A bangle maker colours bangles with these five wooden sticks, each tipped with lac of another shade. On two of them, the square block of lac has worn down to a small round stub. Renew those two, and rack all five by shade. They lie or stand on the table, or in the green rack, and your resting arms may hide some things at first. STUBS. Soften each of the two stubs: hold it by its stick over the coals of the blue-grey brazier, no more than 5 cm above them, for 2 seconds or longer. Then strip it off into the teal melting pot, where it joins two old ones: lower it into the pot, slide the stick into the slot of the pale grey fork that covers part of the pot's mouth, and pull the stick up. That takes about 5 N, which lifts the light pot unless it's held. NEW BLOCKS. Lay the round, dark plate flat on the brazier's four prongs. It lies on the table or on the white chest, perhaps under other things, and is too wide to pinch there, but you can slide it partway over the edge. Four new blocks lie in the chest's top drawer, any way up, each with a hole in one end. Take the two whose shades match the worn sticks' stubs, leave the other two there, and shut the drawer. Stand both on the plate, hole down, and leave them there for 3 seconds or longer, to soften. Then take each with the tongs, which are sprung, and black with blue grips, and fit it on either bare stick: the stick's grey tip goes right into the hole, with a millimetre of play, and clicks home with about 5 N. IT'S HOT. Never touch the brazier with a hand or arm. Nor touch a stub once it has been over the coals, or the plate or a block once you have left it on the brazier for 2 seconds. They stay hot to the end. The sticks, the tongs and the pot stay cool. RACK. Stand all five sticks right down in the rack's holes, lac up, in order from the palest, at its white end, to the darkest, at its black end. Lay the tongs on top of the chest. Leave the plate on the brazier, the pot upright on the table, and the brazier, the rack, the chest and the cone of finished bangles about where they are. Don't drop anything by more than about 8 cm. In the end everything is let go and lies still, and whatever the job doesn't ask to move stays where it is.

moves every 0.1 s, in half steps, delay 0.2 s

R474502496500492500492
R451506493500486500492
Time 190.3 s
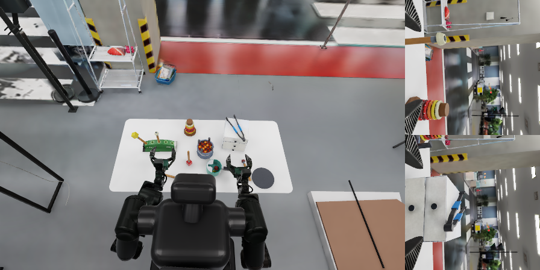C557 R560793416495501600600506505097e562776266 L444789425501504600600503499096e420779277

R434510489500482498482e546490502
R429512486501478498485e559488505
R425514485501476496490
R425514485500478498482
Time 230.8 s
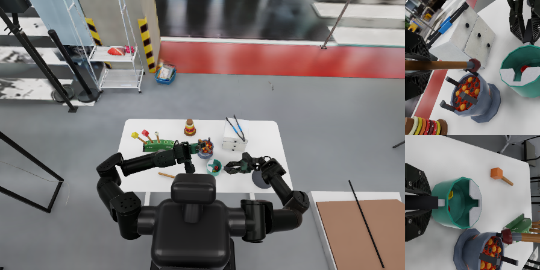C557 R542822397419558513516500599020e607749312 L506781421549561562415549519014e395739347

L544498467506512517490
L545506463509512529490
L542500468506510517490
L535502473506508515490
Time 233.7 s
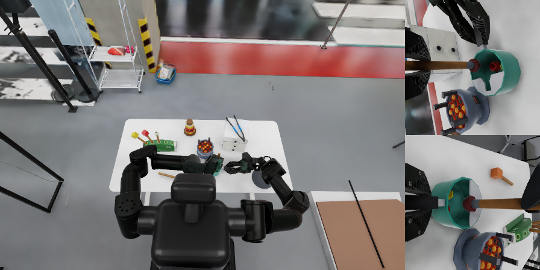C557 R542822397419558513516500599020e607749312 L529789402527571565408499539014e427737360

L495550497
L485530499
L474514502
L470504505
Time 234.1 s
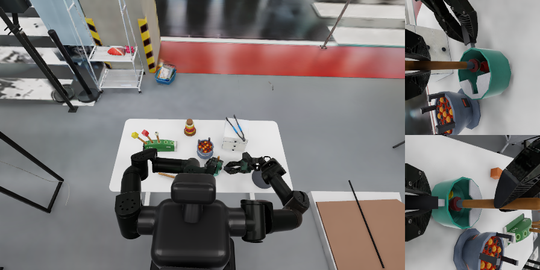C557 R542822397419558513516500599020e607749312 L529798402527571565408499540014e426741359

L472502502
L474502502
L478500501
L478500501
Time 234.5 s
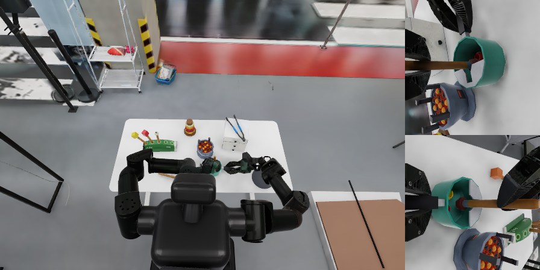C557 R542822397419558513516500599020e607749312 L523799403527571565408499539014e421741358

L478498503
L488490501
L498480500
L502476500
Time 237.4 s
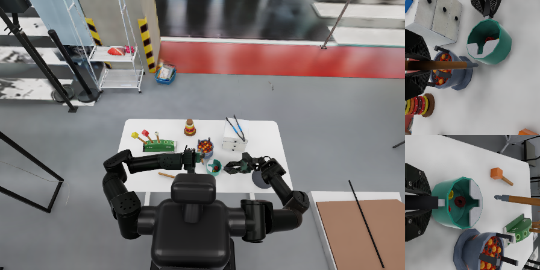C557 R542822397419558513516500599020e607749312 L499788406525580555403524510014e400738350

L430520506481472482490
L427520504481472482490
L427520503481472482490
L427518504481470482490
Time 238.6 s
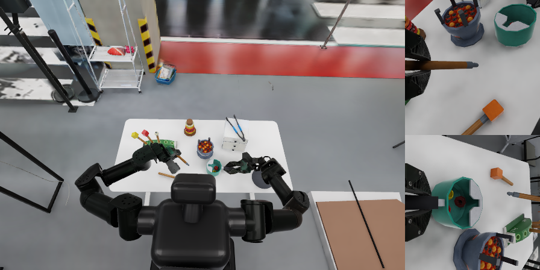C557 R542822397419558513516500599020e607749312 L464798408531587539427548452014e377736329

L440516497486476485490
L449514501490482490490
L447514502490482490490
L442516497486476485490
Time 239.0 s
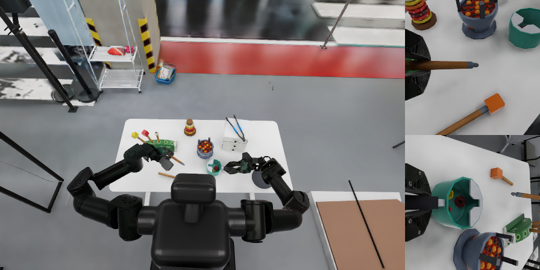C557 R542822397419558513516500599020e607749312 L454801408533587536439549438014e373733323

L445514500492480492490
L448514498491480490490
L441518493486476485490
L446516498490482492490
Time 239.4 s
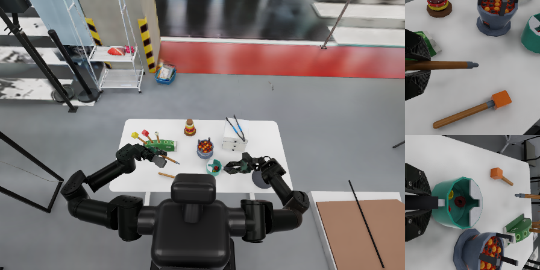C557 R542822397419558513516500599020e607749312 L445803408537587534453549427014e369730318

L448514498491482490490
L441516493488476482490
L444516497492480492490
L447516494492482492490
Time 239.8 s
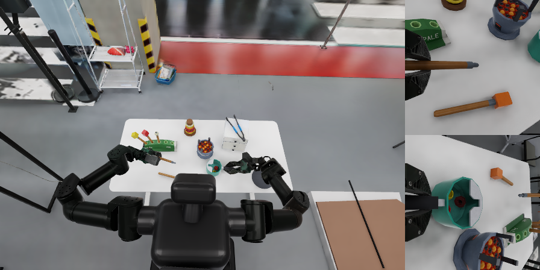C557 R542822397419558513516500599020e607749312 L435806407541585532470546417014e367727314

L440516489488476484490
L443516495492480492490
L447516492492480492490
L442516489488476482490
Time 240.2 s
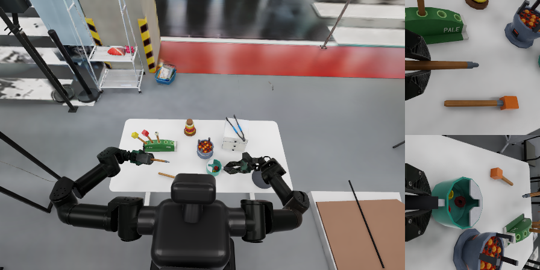C557 R542822397419558513516500599020e607749312 L424809405544584533487542410014e365723309

L445516492492482492490
L445518492492480492490
L442518487488474482490
L444518490492482492490
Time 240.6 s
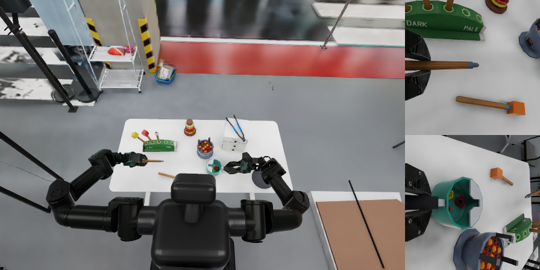C557 R542822397419558513516500599020e607749312 L415811404547581534503537407014e363720307

L448518487492482492490
L443518484490474484490
L446520488492480492490
L451522485491482490490
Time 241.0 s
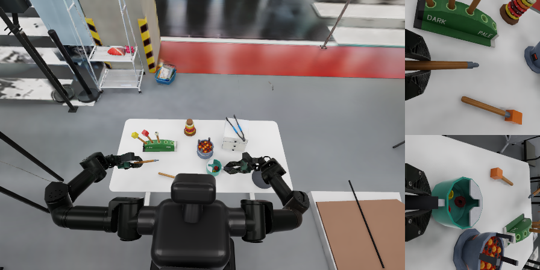C557 R542822397419558513516500599020e607749312 L405813402551578536521530407014e363719305

L445520482490474482490
L427532476486468483490
L429532475486468483490
L437534476488470482490
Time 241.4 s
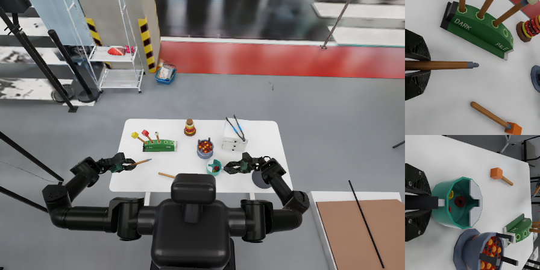C557 R542822397419558513516500599020e607749312 L395816400553575541540520411014e363719303

L443536476488472482490
L467528483491484490490
L475526487494484491490
L477524489495480487490
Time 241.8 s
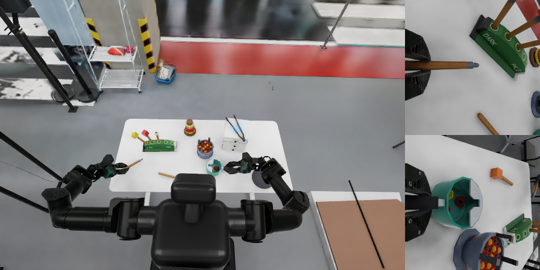C557 R542822397419558513516500599020e607749312 L383822396553571545559507420014e363721302

L480522486494488491490
L494524491
L500524498
L501526498
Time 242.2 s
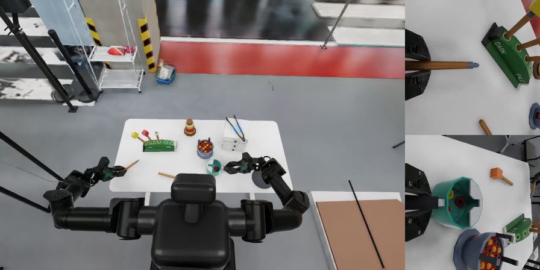C557 R542822397419558513516500599020e607749312 L379826395554569548567500426014e363724302

L500518498
L500514498
L498514499
L500516498
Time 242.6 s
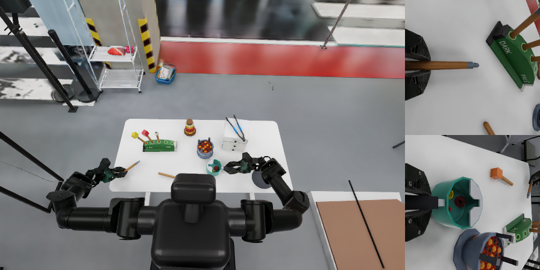C557 R542822397419558513516500599020e607749312 L379830394554569548567500426014e365727303

L500516500
L500514500
L500508500
hold
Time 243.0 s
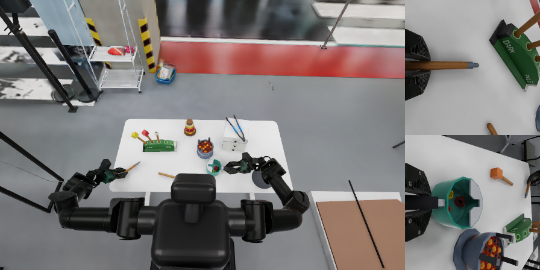C557 R542822397419558513516500599020e607749312 L379833394554569548567499426014e365730304

hold
hold
L500500500500500502519
L500500500500500500519
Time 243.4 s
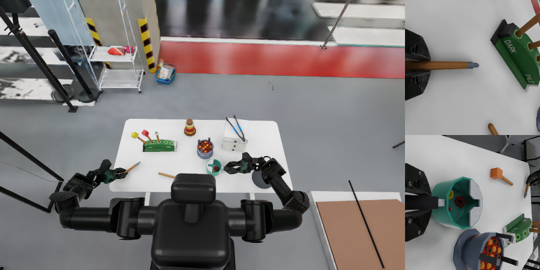C557 R542822397419558513516500599020e607749312 L379833394554569548567499426014e366731304

L500500498500500500516
L498502500500500500506
hold
hold
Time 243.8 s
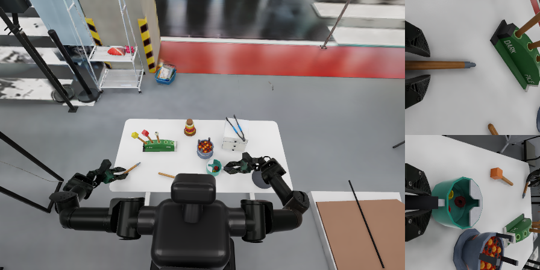C557 R542822397419558513516500599020e607749312 L379833394554569548567500426030e366730304

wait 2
L495484495
L490470490
L484458485
L484454483
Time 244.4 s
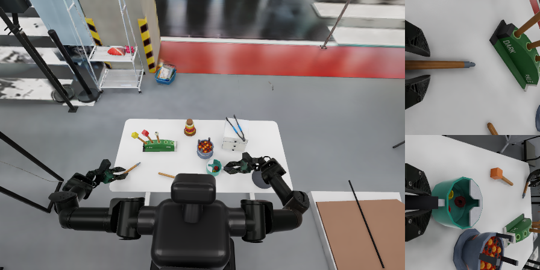C557 R542822397419558513516500599020e607749312 L379831394554569548567500426031e365729303

L486462485
L491472488
L509482502506494499500
L522488517514488497500
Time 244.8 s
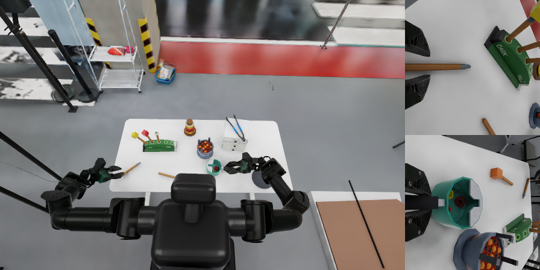C557 R542822397419558513516500599020e607749312 L375823392554569549567500426031e363721301

L545496525517486492500
L555498534520482489500
L564500539522480487505
L567502534520480487505
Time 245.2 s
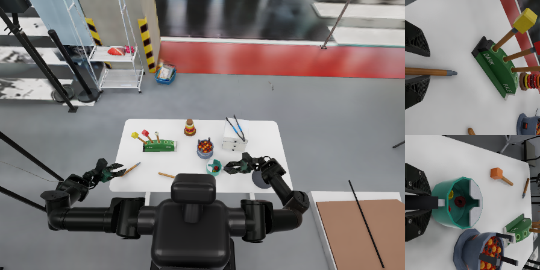C557 R542822397419558513516500599020e607749312 L380819398550561562575507434031e362720300

L548502520512488491500
L548500520512488491500
L551496535519482492500
L552500523512488491500
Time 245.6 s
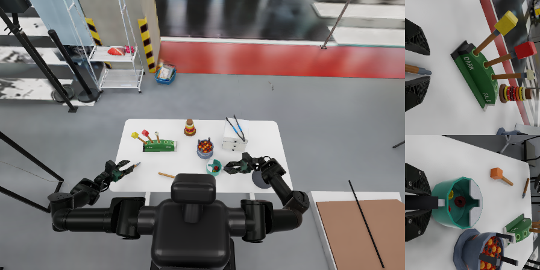C557 R542822397419558513516500599020e607749312 L390819405544548576583510445035e364725300

L549498524512486491500
L551492535519482492500
L552496521514488491500
L548494522512486491505
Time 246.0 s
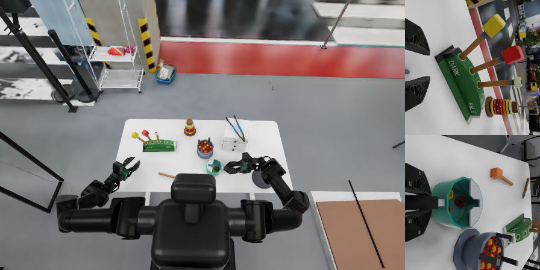C557 R542822397419558513516500599020e607749312 L398817412536537586590512457035e366732300

L551488533518480490505
L551490523514488491500
L545492525512486491500
L547484536517478492500
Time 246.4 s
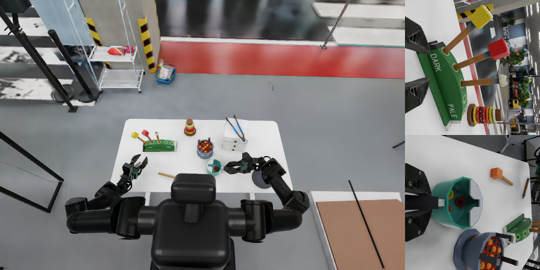C557 R542822397419558513516500599020e607749312 L408816417528525593595510469039e371742301

L549490524512486491500
L542490523512486491500
L535486529515482493500
L545486525512486491500
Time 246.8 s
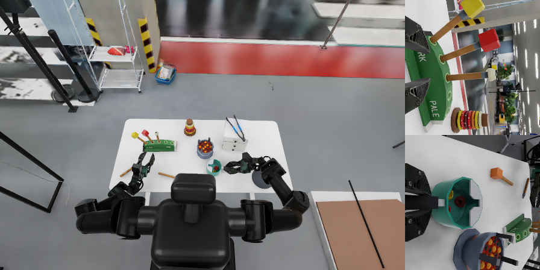C557 R542822397419558513516500599020e607749312 L417813423517514598598508482040e377752302

L530488522511486493500
L525490521509488496500
L522494517507490496500
L516494515505490497500
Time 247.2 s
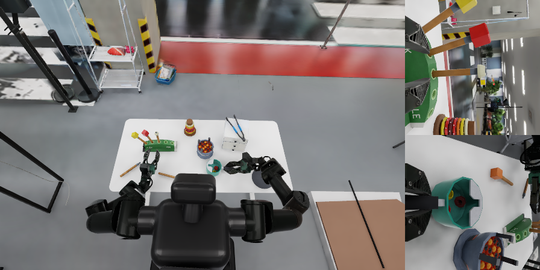C557 R542822397419558513516500599020e607749312 L424811428507505600600504493040e385760304

L513496511503492497500
L510496506
L506498507503496497500
L508496508503494497500
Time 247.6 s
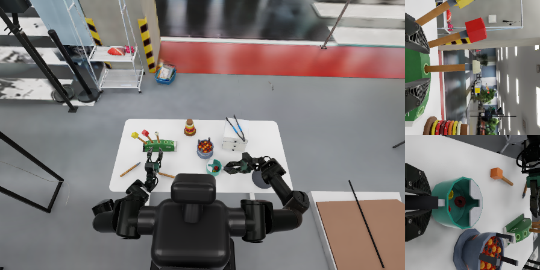C557 R542822397419558513516500599020e607749312 L427809430501501600600502499040e390765306

L510498510503494497500
L509496510504494499500
L503498505
hold
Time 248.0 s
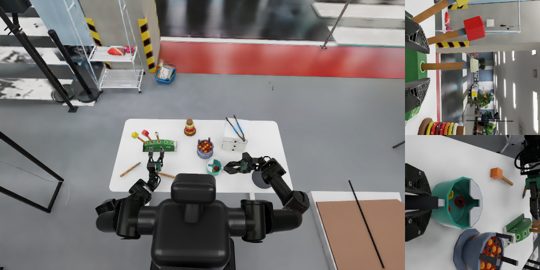C557 R542822397419558513516500599020e607749312 L429808432497498600600501503040e393767307

hold
hold
L499502515
L499502531
L499498541500500498500
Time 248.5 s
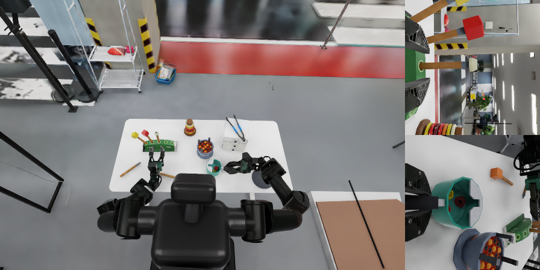C557 R542822397419558513516500599020e607749312 L429808433496498600600501504040e395767308

L497498540
L499498529
L499500523
L501500522
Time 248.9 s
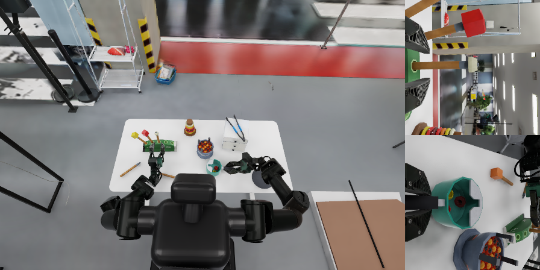C557 R542822397419558513516500599020e607749312 L429808440496498600600500504040e398768312

L499498521
L499498513
L500500510
L501502512
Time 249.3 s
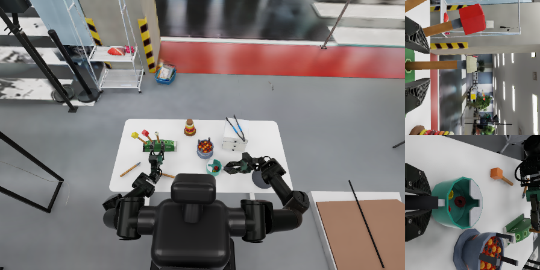C557 R542822397419558513516500599020e607749312 L428808444496498600600500504040e400769314

L501500514
L499500515
L500500510
L499500504500500498470
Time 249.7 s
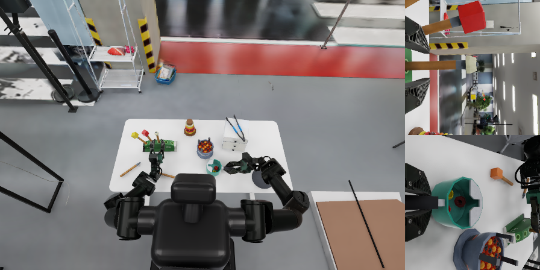C557 R542822397419558513516500599020e607749312 L428808446496498600600500504040e401769315

L500502502500500498470
L502500500500500500477
L502500500500502500491
hold
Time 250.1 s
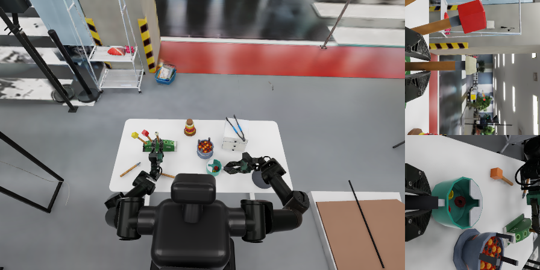C557 R542822397419558513516500599020e607749312 L428808447496498600600500504016e402769316

hold
hold
L502500500500500500506
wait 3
L502486500
L500472500
L500462500
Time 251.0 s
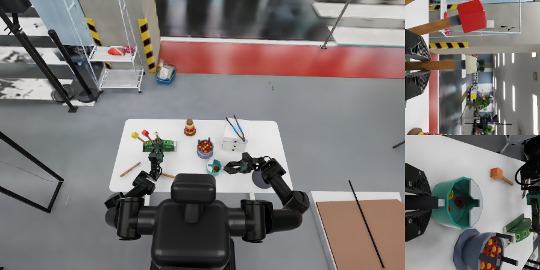C557 R542822397419558513516500599020e607749312 L428808447496498600600500504014e401769316

L500460500
L498448500500500500490
L498436500
L511442502507502515490
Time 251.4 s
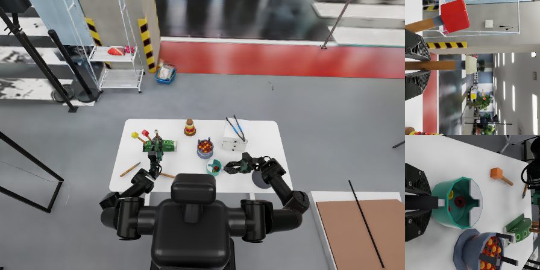C557 R542822397419558513516500599020e607749312 L429801447496499600600500504014e396766315

L521458503513506528490
L530474503513508532490
L528476504514506534490
L531482503512506534490
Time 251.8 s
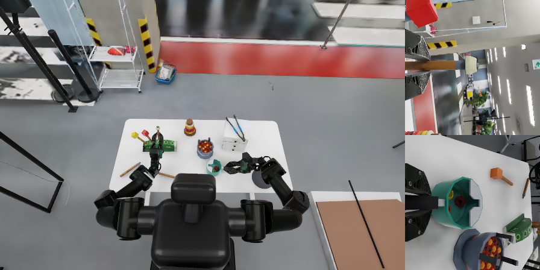C557 R542822397419558513516500599020e607749312 L432790447500492600599513501014e392763315

L535480502514508534490
L535482502514508534490
L533486503514506534490
L537486502516506533490
